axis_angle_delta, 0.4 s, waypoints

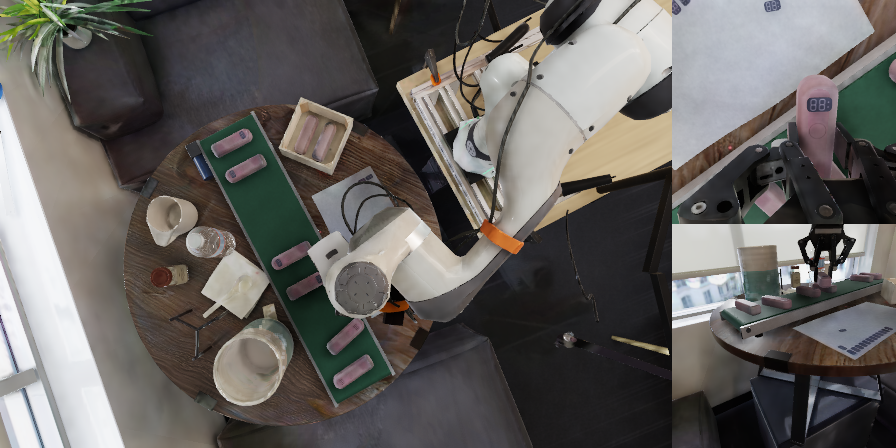R 516 149 110, 4 0 -100, 58 82 3, 30. Camera 510 96 963, -3 -7 -100, -89 45 0

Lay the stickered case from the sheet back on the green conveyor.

position: 8.1 4.9 -1.0; rotation: -0.03 0.05 1.00 35.5; gripper: 0.0
